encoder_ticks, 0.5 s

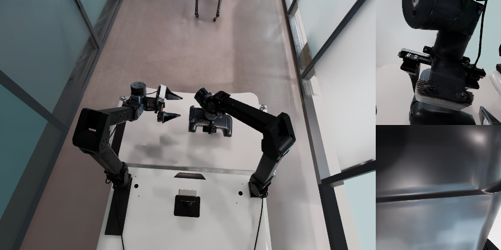R joints 40 98 77 -55 13 -46, 300 -83 89, 26 -1 -97, 97 -4 26, 79. L joints -13 91 43 29 77 20, 300 64 190, -1 -100 -6, -100 1 2, 87. Camera -174 5 920, 47 2 -88, 6 -100 1
2506,3166,2922,1424,2194,1526,79,1901,3087,2542,2378,2929,2274,87

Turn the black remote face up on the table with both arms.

2330,3007,2867,1512,1766,1420,39,1901,3087,2542,2378,2929,2274,88
